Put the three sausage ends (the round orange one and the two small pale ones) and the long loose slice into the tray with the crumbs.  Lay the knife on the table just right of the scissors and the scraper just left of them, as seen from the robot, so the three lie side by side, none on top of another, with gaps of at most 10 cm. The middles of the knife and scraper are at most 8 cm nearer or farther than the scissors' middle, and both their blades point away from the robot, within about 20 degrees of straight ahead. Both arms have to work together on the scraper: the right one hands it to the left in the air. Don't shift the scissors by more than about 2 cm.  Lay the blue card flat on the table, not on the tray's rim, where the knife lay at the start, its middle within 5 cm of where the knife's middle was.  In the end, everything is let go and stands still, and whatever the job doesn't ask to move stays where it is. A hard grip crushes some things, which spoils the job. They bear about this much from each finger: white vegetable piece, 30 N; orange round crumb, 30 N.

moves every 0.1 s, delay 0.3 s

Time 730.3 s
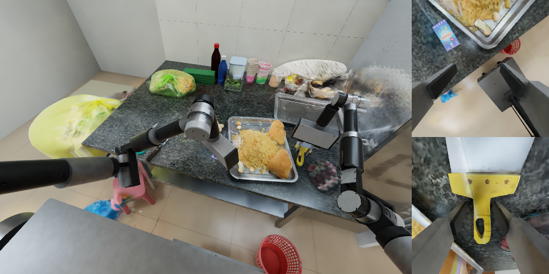C549 R616664367498600495587500450034e596608287 L517633334521597513560498420061e433617332 E516550

hold
hold
R500501500500501500466
R500501500500501500466
R500500500500500500478
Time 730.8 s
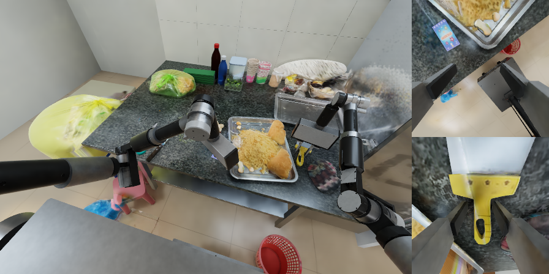C549 R616665368498600496587500450034e596607287 L517633334521597513560498420061e433617332 E516550

R500500500500500500478
R500500500500500500478
R502495500
R504491499
R504473500
R503458501
R486454498501504500490
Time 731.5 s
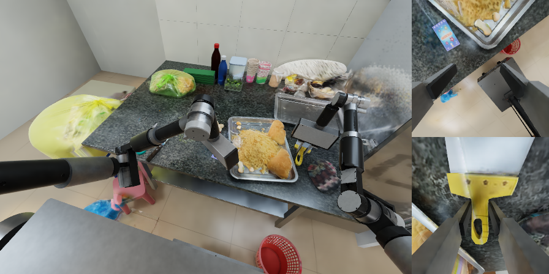C549 R616665368497600496586500450022e595607287 L517633334521597513560498420061e433617332 E516550

R469457492501508500490
R477476496500505500490
R493493500e502500500
Re506502499
hold
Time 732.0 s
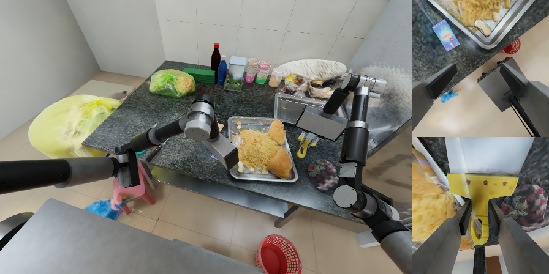C549 R610646365497600496583500444022e592604289 L517633334521597513560498420061e433617332 E516550

hold
hold
hold
R498500500e500501499
R492499501501502500490e498503499
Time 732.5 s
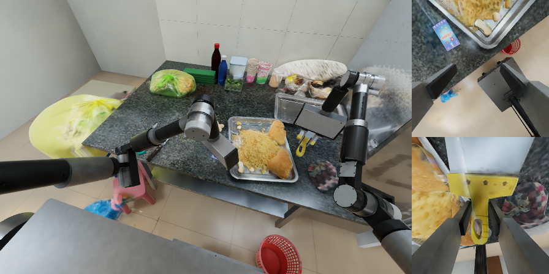C549 R609645366497600496582500443022e592604289 L517633334521597513560498420061e433617332 E516550

R483497501501504500490e495504498
R474495500501506500490e493505497
R467495499502508500490e491507496
R461495498502508500490e489508495
R455495495501509500490e488507495
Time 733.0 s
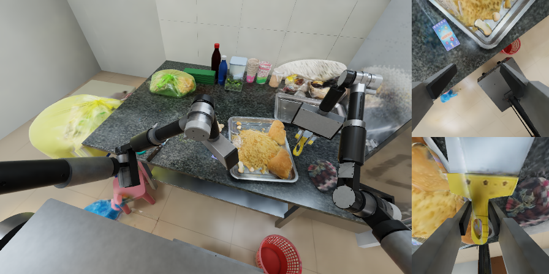C549 R603643366497600497578501438022e591605288 L517633334521597513560498420061e433617332 E516550

R450494492501509500490e488507495
R448495489501508500490e488508494
R447497486500508500490e487508494
R447498483499508500490e488507494
R449498480499507500490e488507494
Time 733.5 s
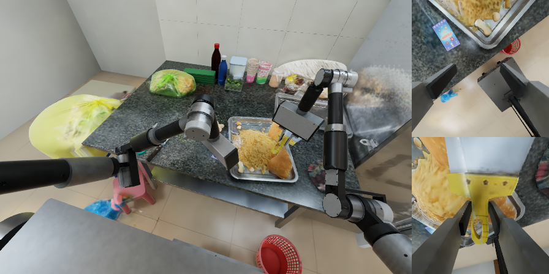C549 R579640363496600501566503425023e585609286 L517633334521597513560498420061e433617332 E516550

R453499479499506500490e489508493
R457501478499506500490e491507494
R463501479499505500490e492506494
R471501481499503500490e493505496
R479501485499502500490e495503497
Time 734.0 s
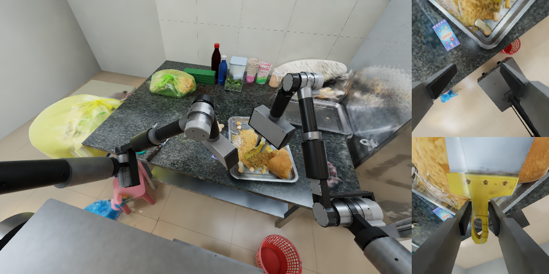C549 R555640354495600499556502417023e580612283 L517633334521597513560498420061e433617332 E516550

R488501491e497501499
R495501497e499500500
hold
hold
hold
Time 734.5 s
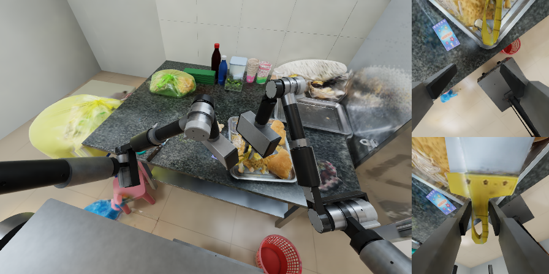C549 R543640346495600498551501414023e577615281 L517633334521597513560498420061e434617332 E516550

hold
L514501504502503499500e506495502
L539502512504509498500e516487504
L543501513505510498500e519486504
L522499507503504499500e510492502
L505499501
hold
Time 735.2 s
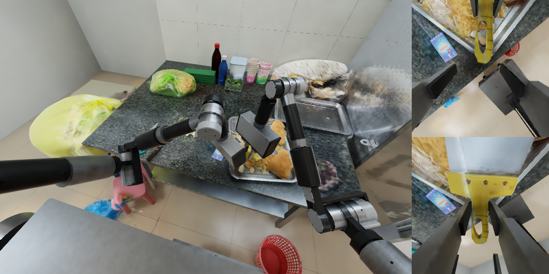C549 R543640346495600498551501414023e577615281 L526635337524596514554499416061e436615333 E516550

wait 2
R500494500
R499489500
R499489500
R499490500
R500492500e507493506
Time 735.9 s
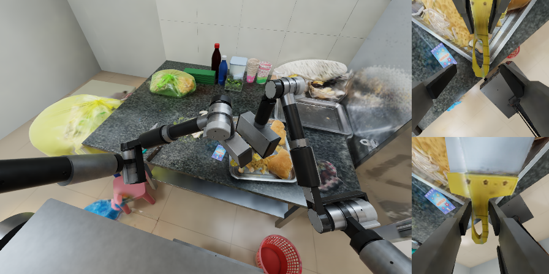C549 R543639346496600497552500414023e577614281 L530634338525596515552500415061e439614333 E516550

R500493501e508494506
R502496501
hold
hold
hold
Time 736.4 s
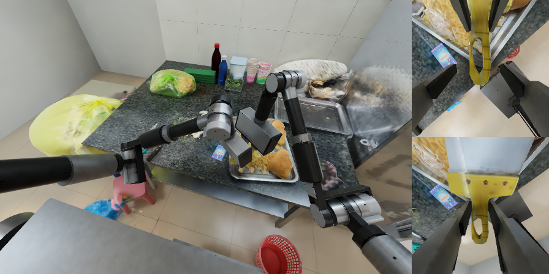C549 R542635346495600497552501415023e578612283 L530634338525596515552500415061e439614333 E516550

L500500500500500499460
L500500500500500500460
L499500499500500500465
L500500500500500500472
L500500500500500500472
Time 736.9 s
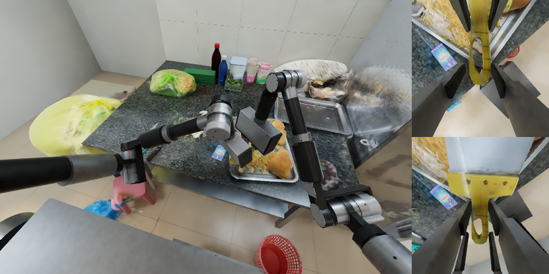C549 R542635346495600497551501414023e578612283 L530634338525596515552500414029e439614333 E516550

L500500500500500500472
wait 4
R500500500500500499528
R500500500500500499528
R504486503500500500515
R508472506
R518461496
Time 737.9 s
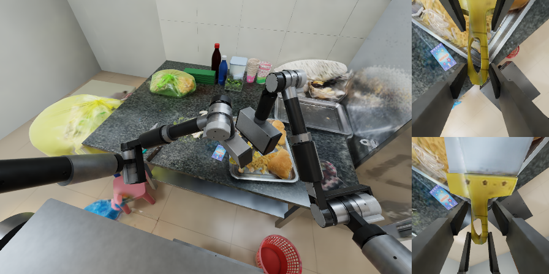C549 R542635345495600497552500414050e579610284 L530634338525596515552500414029e439614333 E516550

R526456485
R517474491
R504494499e507497503
R500500500e505499502
hold
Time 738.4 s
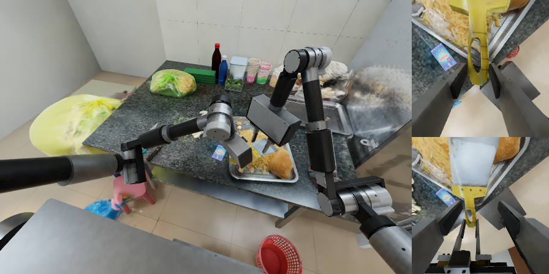C549 R551617343496600498551501414050e582606288 L530634338525596515552500414029e439614333 E516550

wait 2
L499499503e498501500
L496498510499498498490e495505498
L492497519499496496490e491510496
L486498529498494496490e487514493
L478499537498493495490e484517491
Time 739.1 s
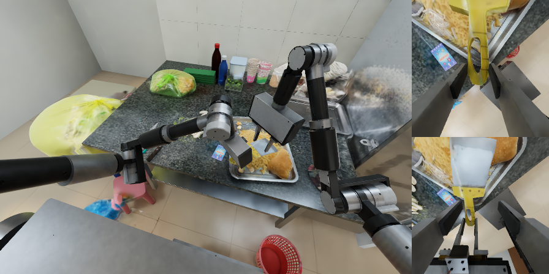C549 R551618342496600497552500415050e584605288 L529633340526595516553500415029e437615332 E516550

L470501545498491494490e480520489
L459505551498488495490e478522486
L448509554498486495490e477523483
L436514554498486496490e475524480
L424519552499485498490e474524478
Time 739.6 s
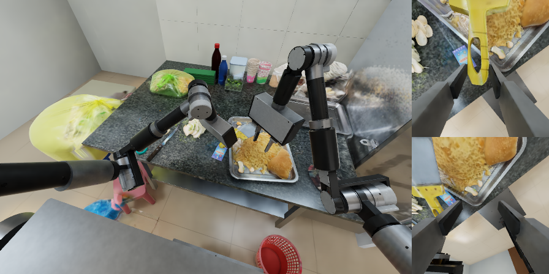C549 R551618342496600497552500414050e584605288 L516633361532593517564492424029e429623328 E516550

L414523548499483499490e474523476
L406527540499483500490e473522474
L399530530499483502490e474520473
L396530520499483504490e475518473
L398528511499484505490e477516474
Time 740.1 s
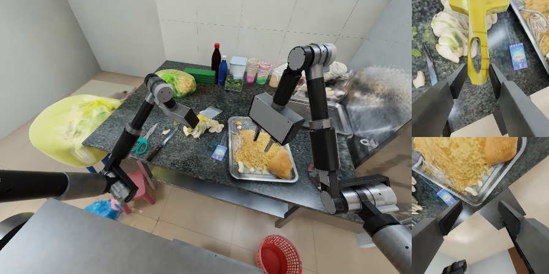C549 R551618342496600497552500414050e584605288 L475643388529592525582489444029e416635317 E516550

L402526502498485505490e480513475
L410523494498486505490e482511477
L422519490499488505490e484509479
L436515488499491504490e488507483
L453511489498494503490e491504488
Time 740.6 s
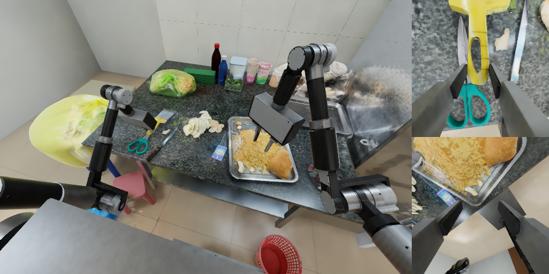C549 R551618342496600497552500415050e584605288 L423657393513595529595496470029e405642304 E516550

L474506493499496502490e495502494
L490502497e498501497
L498501499
hold
hold
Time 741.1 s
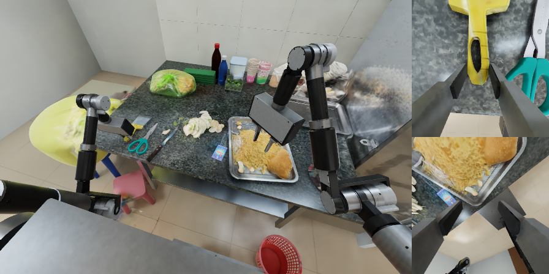C549 R551618342496600497552500415050e584605288 L402662389506596529598500480029e401645298 E516550

hold
L500503500e500500499
L500509500e500502495
L500511500e499502494
L500507499e499501497
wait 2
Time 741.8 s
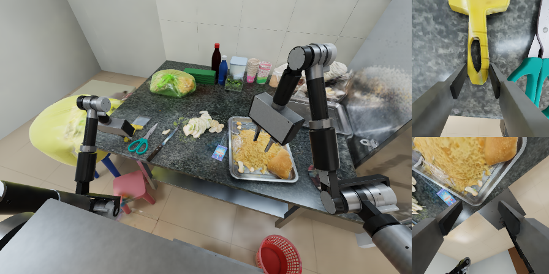C549 R551618342496600497552500414050e584605288 L402664389506596529598500480029e400646297 E516550

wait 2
L500500500500500500520
L500499500500500500520
L500486500500500500511
L500472500
L500460513
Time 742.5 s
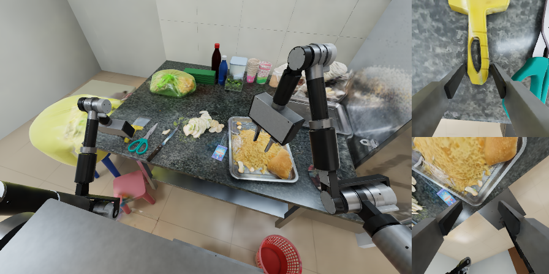C549 R551618342496600497552500414050e584605288 L402665389506595529598501480049e400645298 E516550

L499453524e507476545
L498457526e508475542
L500464523
L500480512
L500493504
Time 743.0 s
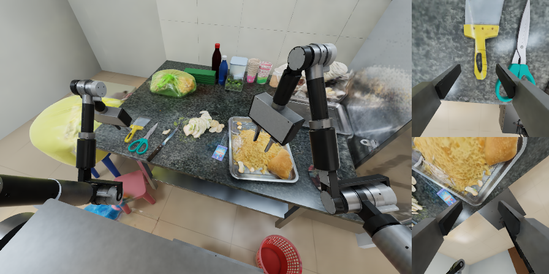C549 R551618342496600497552500414050e584605288 L402647395506596529598500479049e402639309 E516550

hold
hold
hold
hold
hold
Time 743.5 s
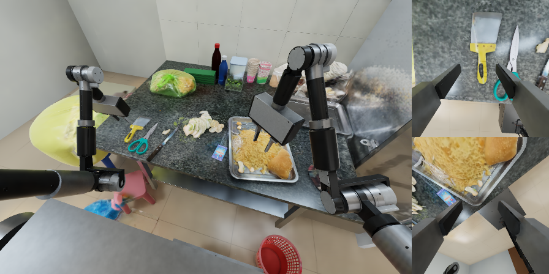C549 R551618342496600497552500414050e584605288 L402641398506595529598500480049e403634316 E516550

hold
hold
hold
hold
hold
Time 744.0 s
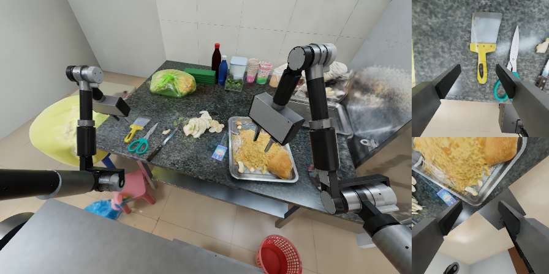C549 R551618342496600497552500414050e584605288 L402641398506595529598500480049e403634316 E516550

hold
hold
hold
hold
hold
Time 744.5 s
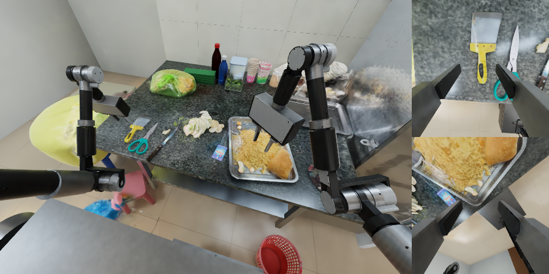C549 R551618342496600497552500414050e584605288 L402641398506595529598500480049e403634316 E516550

done
